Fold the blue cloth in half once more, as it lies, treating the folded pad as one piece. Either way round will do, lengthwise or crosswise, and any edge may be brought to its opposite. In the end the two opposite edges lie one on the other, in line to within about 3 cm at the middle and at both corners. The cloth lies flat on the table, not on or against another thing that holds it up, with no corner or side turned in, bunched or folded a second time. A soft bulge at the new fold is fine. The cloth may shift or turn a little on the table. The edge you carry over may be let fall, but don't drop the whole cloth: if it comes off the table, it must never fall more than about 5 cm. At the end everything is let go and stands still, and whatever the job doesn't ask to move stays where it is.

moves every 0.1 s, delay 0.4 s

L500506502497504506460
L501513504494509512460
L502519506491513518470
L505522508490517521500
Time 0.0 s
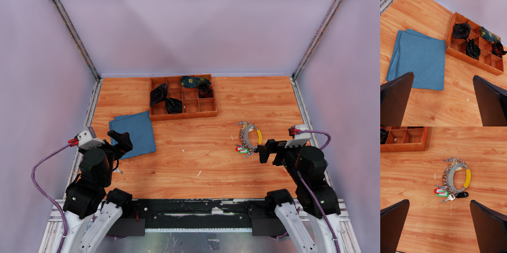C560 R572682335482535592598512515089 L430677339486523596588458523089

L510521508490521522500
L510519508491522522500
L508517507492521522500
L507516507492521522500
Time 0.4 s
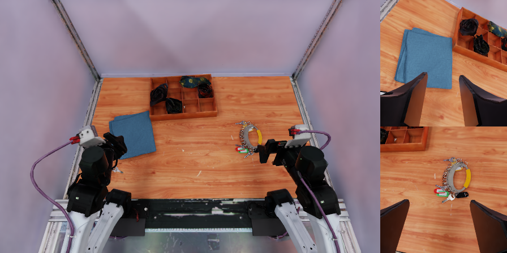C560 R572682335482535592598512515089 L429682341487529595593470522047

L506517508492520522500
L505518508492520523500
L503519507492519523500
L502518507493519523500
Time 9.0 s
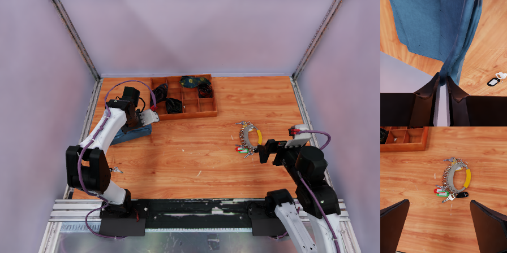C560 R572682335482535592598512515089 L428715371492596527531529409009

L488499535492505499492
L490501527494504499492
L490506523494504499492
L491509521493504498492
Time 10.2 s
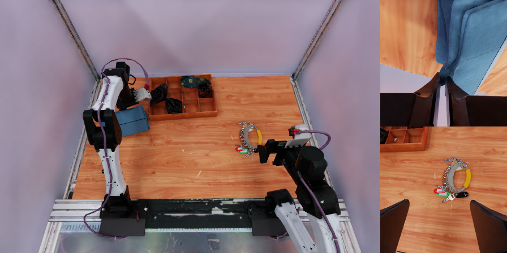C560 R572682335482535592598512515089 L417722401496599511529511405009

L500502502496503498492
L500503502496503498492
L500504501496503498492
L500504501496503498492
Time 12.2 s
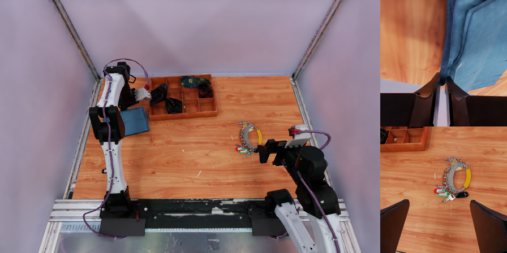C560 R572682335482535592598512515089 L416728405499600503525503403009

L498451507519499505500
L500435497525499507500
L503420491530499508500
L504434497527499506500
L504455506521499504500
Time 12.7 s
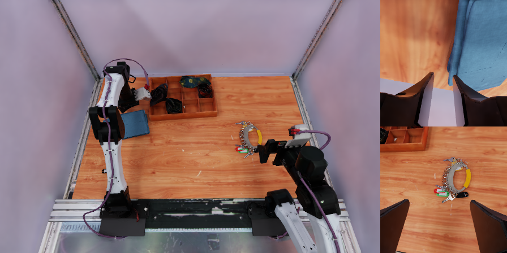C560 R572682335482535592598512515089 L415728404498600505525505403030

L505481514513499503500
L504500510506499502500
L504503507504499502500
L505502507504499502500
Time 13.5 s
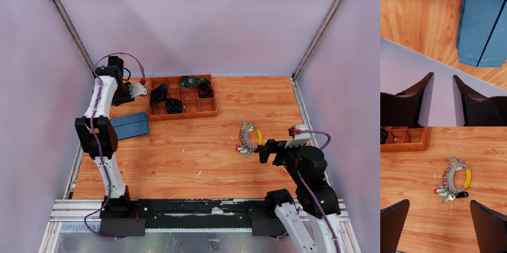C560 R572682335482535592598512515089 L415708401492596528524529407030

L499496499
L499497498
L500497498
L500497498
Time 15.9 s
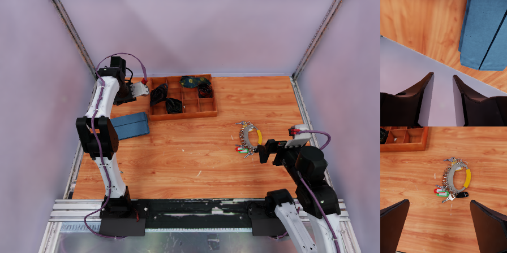C560 R572682335482535592598512515089 L416707402491595530524532408030

done
